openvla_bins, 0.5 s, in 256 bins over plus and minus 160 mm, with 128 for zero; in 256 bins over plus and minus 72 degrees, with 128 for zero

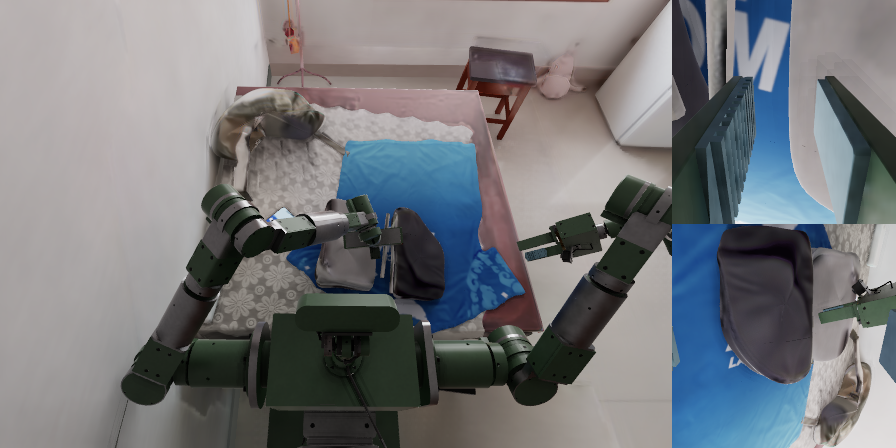R 485 68 933, -80 32 50, -59 -36 -72, 82. L 117 51 1106, 14 10 98, -99 10 13, 24. Camera 1073, 2 -48 -88

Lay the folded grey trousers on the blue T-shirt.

128 128 128 128 128 128 244 119 117 102 125 127 129 119
